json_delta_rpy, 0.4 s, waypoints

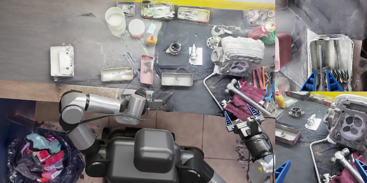R 248 -415 223, 77 30 -57, 39 -92 4, 101. L 275 27 56, 23 -14 -96, -97 -4 -23, 14. Camera 246 44 1403, 4 0 -100, 8 -100 0

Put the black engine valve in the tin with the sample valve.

{"left": {"position": {"x": 2.9, "y": -1.9, "z": -14.2}, "rotation": {"roll": 0.0, "pitch": 0.2, "yaw": 0.0}}}
